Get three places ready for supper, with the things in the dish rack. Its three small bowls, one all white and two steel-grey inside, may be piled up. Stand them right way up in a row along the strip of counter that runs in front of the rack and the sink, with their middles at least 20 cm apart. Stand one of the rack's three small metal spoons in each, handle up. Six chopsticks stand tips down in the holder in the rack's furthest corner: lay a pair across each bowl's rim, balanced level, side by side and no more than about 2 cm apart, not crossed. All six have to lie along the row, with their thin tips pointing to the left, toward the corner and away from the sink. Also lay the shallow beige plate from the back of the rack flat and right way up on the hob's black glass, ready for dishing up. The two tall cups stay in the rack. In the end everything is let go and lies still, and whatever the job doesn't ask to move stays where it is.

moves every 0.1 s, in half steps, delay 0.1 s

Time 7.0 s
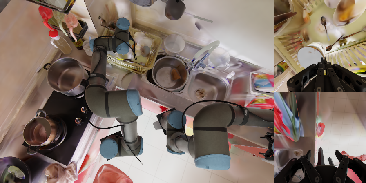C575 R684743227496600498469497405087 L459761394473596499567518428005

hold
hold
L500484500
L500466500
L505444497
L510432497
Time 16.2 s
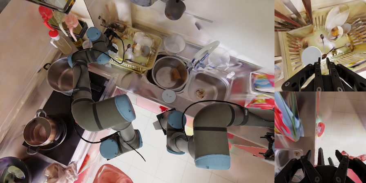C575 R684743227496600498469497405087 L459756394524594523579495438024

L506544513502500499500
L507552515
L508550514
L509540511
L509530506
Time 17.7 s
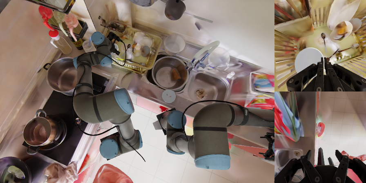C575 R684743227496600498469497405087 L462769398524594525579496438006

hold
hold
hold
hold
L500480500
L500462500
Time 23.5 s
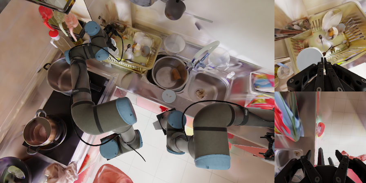C575 R684743227496600498469497405087 L457742388520596521573499431005

L459480363503510517495
L460504368503512517495
L467556387502514515495
L469586406500516512495
L477624442498518508495
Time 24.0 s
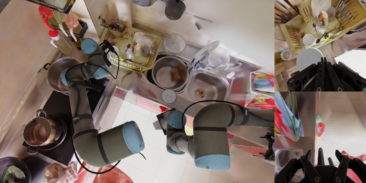C575 R684743227496600498469497405087 L449747361511597520565508425005

L480638463497518507495
L488648488495518503495
L491646496496516500495
L495610503497512499495
L497578502497508499495
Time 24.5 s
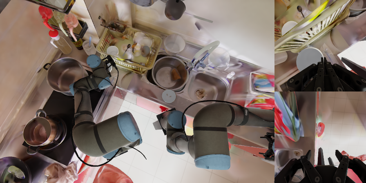C575 R684743227496600498469497405087 L446778356511598517554508416005

L499536503
L498518501
hold
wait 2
L500516500
L500532500
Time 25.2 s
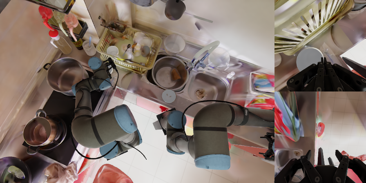C575 R684743227496600498469497405087 L446783357511598516553507415005

L499536498
L499530498
L499522498
L500520500
L500512500
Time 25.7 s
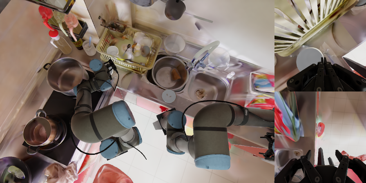C575 R684743227496600498469497405087 L446789357511598515553507415005

L500506500
L502502499500500500519
L501502497500500500519
L501502497500500500519
L500500500500500500509
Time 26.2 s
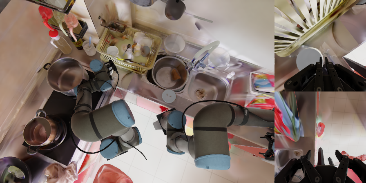C575 R684743227496600498469497405087 L446790356511598515553507415024

hold
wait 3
L498480497
L496462493
L500424500499500503500
L507402508499498505500
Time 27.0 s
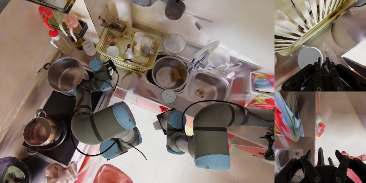C575 R684743227496600498469497405087 L446784356511598515553507415024

L523372530497496511500
L535362542497496514500
L548362567496496516500
L552374578495496515500
L555412600492496514500
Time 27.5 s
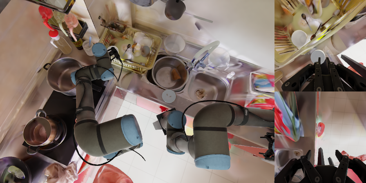C575 R684743227496600498469497405087 L454754367500599512555510417024

L554444610489496513500
L544498611489494513500
L534528606489492513500
L508576584492486514500
L494596567493484516500
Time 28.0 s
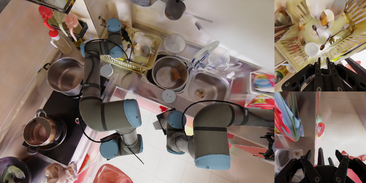C575 R684743227496600498469497405087 L463753391489599504558510419024

L483592538498484513500
L486566523498490508500
L490532506499494503500
L497516502
hold
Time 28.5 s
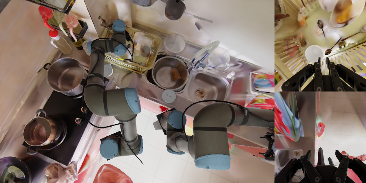C575 R684743227496600498469497405087 L460767396483598501564512424024

hold
hold
L498520501502500499500
L497540499502500496500
L493558497
L493558497500500496500
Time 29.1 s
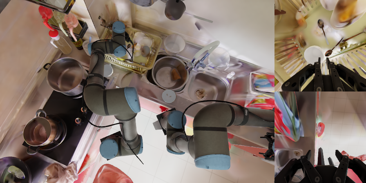C575 R684743227496600498469497405087 L459772396484599502564512424024

L495550499
L495540499
L497522499
L497510499
L499502498500500500476
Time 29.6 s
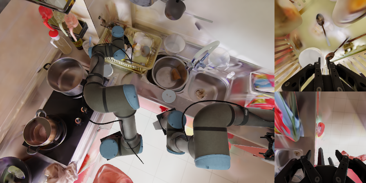C575 R684743227496600498469497405087 L458780396485599502564511424024

L499502498500500500476
L499502498500500500476
L500500500500500500492
L500500500500500500495
L500500500500500500495
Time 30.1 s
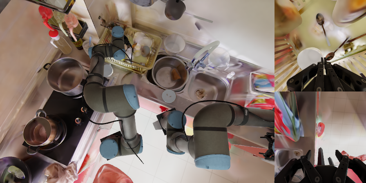C575 R684743227496600498469497405087 L458780396485599502564511424005

L500500500500500500495
hold
L504480500
L506462499499502498495
L525418492500502496495
L544392483500502493495
L563372464501504495495
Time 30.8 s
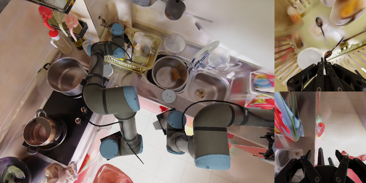C575 R684743227496600498469497405087 L462769395488599501564509423005

L568374450501506495495
L573384428502508496495
L574396413503508498495
L573420393504508502495
L569434381505510504495
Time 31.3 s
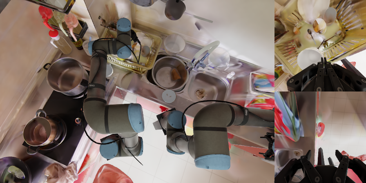C575 R684743227496600498469497405087 L478744378490599504559509420005

L566460369503510505495
L565472365506512506495
L564504366504512507495
L563524368503512505495
L557566386499512503495
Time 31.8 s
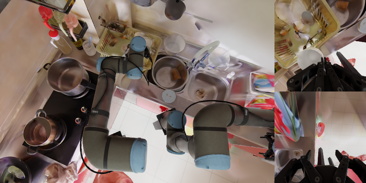C575 R684743227496600498469497405087 L493741348486599507551513415005

L552590401498512501495
L540622427496510500495
L533632443493508500495
L525642464492508498495
L521640473492508498495
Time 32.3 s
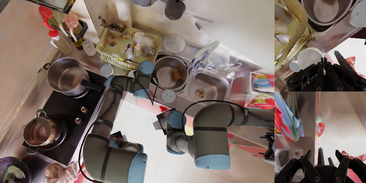C575 R684743227496600498469497405087 L502767331487599504545510411005

L514608485492504498495
L510576489495502499495
L504534495
L502516496
hold
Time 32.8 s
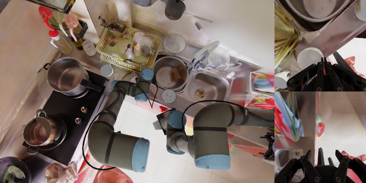C575 R684743227496600498469497405087 L504783328488599501543506410005

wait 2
L502514499
L503530501503500498495
L502536499
L500530500
L500522500
